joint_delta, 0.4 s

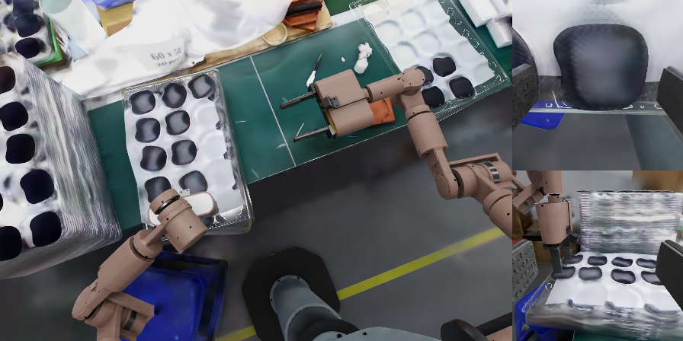R joints -51 80 95 -40 92 100 -101, 542 -115 287, 0 100 -1, 100 0 0, 82. L joints -132 -87 152 -96 -40 110 -64, 431 201 125, 1 0 -100, -11 -99 0, 82. Camera 294 69 1099, 20 -7 -98, -35 -94 0

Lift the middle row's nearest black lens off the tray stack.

L543483475514554496530500
